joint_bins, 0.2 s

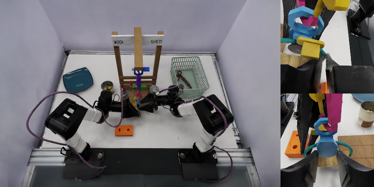R joints 27 100 35 54 -63 -8, 256 0 120, -3 100 -9, 100 2 -5, 34. L joints -28 95 26 53 61 -14, 210 21 108, 0 -99 -13, -89 -6 46, 6. Camera -165 14 956, 51 -1 -86, 0 -100 1

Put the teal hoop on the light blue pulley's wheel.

128 128 128 128 128 128 0 128 128 128 127 128 128 0
